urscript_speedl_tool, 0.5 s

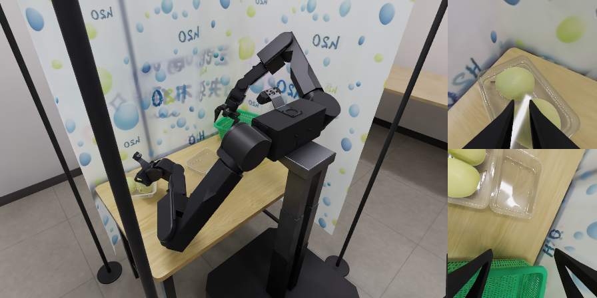R -5 678 1213, -43 89 -13, -86 -36 35, 85. L -374 770 899, -78 56 28, 34 -1 94, 21. Camera 864, 0 56 83, 100 0 0

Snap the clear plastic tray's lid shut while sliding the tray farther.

speedl(in_tool([-0.001, 0.000, 0.000, -0.02, -0.01, -0.01]), a=5) # right
rq_move(41) # right
speedl(in_tool([0.000, 0.000, 0.000, 0.00, 0.00, 0.00]), a=5) # left
rq_move(205) # left
